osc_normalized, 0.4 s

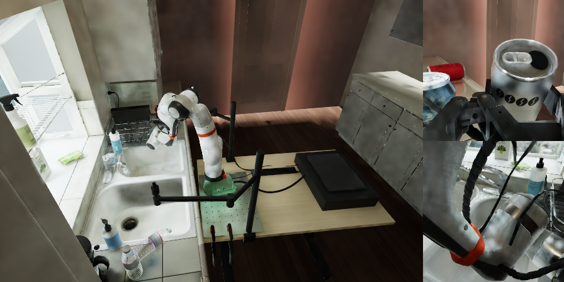R 255 -500 111, -44 -89 9, -89 45 -1, 57. Camera 128 1158 1090, -8 -80 -59, -99 10 0

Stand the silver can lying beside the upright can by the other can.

[-0.029, 0.011, 0.036, 0.192, -0.103, -0.026, -0.29]
